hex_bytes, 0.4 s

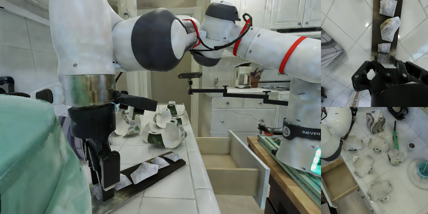R -121 216 269, 0 100 0, 64 0 -77, 57. Camera 450, -1 21 98, 100 2 0

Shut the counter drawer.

8FF7F84AE7FB7F98055E2
